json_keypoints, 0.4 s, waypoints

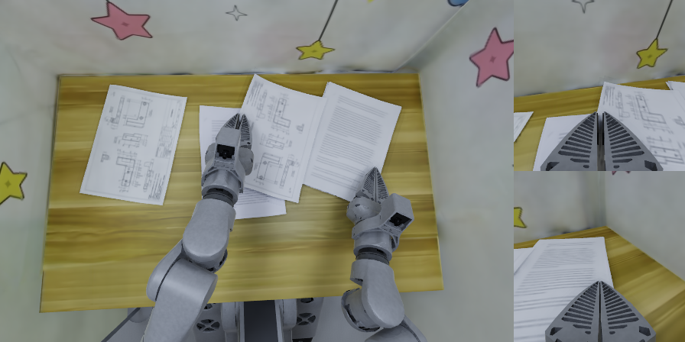R 468 -307 23, 75 -38 -54, -46 -89 0, 0. L 610 36 52, 82 -18 -54, -21 -98 0, 8. Base. Camera 394 30 637, 14 -5 -99, -4 -100 5
{"right": {"points": [377.9, -261.4, 87.8, 472.3, -298.4, 22.8, 463.2, -316.2, 22.7]}, "left": {"points": [511.7, 57.2, 116.6, 607.5, 22.6, 51.6, 613.3, 49.6, 51.6]}, "base": [0.0, 0.0, 0.000]}

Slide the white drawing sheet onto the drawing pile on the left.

{"right": {"points": [377.9, -261.6, 88.2, 478.7, -286.1, 23.3, 456.8, -328.8, 23.1]}, "left": {"points": [511.9, 65.2, 118.2, 608.4, 34.0, 53.3, 612.6, 53.6, 53.1]}}
